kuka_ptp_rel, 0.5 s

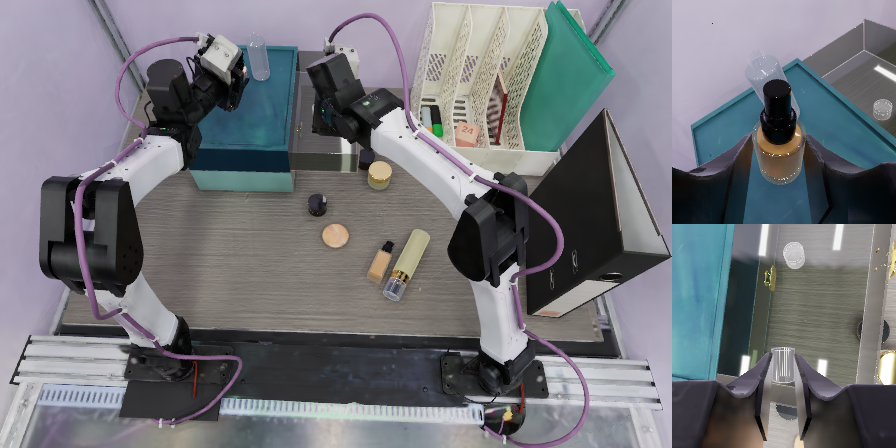R joints 41 122 118 -36 19 30, 458 46 202, 76 23 -61, 13 -97 -20, 18. L joints -3 99 67 29 24 21, 532 228 254, 90 -44 -4, -43 -84 -33, 37. Camera -128 7 834, 48 1 -88, 4 -100 1

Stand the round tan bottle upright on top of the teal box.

R: PTP_REL {A1 -0.75, A2 3.89, A3 -0.60, A4 4.92, A5 -0.21, A6 -1.04}
R: GRIP(0.0)
L: PTP_REL {A1 1.03, A2 11.69, A3 11.76, A4 0.75, A5 -10.40, A6 -9.58}
L: GRIP(0.0)
